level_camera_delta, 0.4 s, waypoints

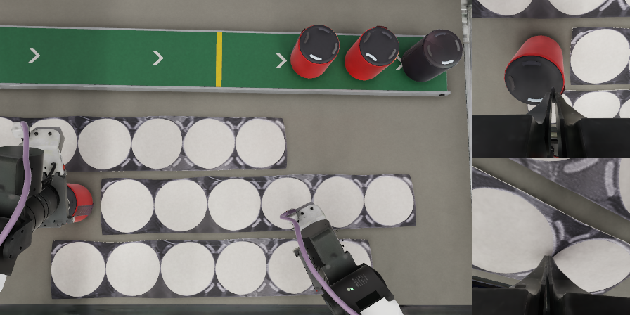R 202 862 -138, -5 99 14, 90 -2 44, 0. L -286 744 -7, -3 95 31, 100 3 2, 5. Camera 878, 3 99 10, 100 -3 0

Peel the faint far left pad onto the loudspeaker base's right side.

R497508498500500502500 L501497503503500497495
